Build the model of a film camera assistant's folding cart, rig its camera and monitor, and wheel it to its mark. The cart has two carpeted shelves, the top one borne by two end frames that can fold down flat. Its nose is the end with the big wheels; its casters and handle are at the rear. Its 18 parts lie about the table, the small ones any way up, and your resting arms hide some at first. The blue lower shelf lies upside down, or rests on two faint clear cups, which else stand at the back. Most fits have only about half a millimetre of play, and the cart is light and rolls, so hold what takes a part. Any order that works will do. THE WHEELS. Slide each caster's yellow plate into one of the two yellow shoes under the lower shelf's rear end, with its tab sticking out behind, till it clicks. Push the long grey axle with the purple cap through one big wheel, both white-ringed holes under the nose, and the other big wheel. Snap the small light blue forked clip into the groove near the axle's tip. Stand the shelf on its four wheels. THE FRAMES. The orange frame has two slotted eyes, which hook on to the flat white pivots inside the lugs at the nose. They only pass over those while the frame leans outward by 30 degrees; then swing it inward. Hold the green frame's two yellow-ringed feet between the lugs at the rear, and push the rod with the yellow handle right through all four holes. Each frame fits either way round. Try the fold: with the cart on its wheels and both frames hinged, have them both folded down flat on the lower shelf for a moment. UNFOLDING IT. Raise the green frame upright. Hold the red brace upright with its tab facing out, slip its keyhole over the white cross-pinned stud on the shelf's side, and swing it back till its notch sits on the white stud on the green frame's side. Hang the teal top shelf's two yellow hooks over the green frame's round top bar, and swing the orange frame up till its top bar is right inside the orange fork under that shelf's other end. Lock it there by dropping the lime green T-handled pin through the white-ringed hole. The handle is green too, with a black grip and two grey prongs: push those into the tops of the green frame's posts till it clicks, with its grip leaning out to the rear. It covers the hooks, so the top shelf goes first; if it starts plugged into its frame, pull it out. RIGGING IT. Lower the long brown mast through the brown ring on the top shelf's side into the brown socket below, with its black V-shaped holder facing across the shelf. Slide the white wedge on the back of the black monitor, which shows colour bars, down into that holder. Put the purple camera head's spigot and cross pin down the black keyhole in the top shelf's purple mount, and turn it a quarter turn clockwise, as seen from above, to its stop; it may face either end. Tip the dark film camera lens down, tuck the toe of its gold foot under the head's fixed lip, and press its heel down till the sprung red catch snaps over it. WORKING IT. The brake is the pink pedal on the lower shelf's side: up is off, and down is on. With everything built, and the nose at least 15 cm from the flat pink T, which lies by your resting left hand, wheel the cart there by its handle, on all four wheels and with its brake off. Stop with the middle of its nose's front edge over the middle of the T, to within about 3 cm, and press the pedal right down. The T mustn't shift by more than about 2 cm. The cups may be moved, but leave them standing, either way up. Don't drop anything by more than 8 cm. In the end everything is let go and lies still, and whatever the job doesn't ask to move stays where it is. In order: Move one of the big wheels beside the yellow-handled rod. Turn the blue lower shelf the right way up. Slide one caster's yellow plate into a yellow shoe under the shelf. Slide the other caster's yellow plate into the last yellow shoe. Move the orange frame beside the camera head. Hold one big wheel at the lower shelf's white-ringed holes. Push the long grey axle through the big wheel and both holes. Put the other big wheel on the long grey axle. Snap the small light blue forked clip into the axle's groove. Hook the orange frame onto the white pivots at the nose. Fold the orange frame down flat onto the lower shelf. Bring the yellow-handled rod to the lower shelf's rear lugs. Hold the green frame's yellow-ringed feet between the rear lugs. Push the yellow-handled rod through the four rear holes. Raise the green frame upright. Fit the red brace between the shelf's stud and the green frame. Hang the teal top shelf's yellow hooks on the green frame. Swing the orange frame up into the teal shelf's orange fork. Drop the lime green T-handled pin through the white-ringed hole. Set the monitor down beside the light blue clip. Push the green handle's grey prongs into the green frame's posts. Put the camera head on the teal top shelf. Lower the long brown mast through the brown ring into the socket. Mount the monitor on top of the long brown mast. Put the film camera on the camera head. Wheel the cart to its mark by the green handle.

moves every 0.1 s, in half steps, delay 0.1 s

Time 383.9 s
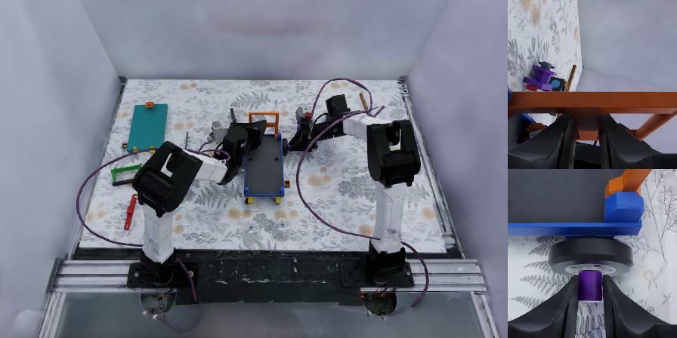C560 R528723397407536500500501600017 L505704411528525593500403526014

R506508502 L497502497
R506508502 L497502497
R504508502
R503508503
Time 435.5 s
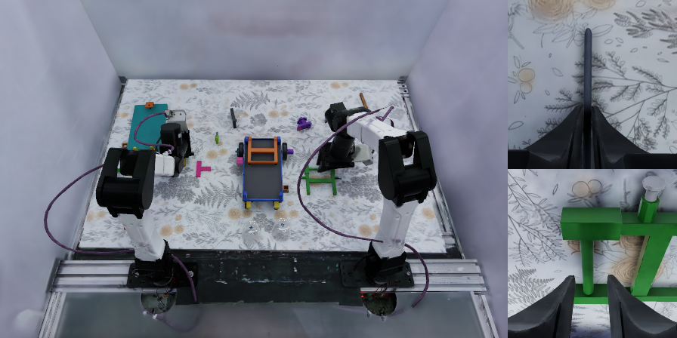C560 R557728381500600500499500400024 L439728409496553585600500505005

R503472499
R503484499
R502488501
R500486504
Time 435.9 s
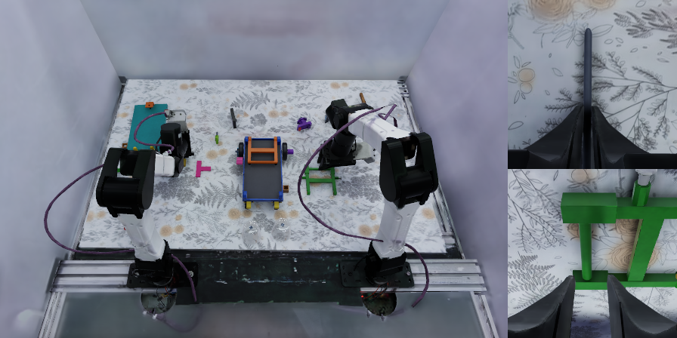C560 R557726380501600499499499400024 L439728409496553585600500505005

R502486505
R501488507
R500490504
R499494502
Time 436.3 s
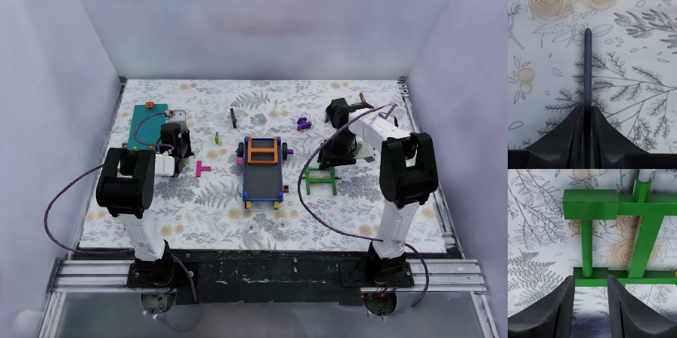C560 R557725381501600500499500400024 L439728409496553585600500505005

hold
hold
hold
hold
R502484494500500500513
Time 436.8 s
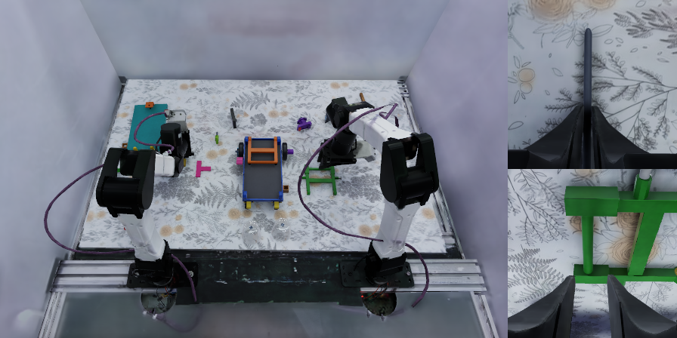C560 R557724381500600500500500400024 L439728409496553585600500505005

R505466489500500500513
R507454483500488504510
R508450482499474508500
R506468481496460514500
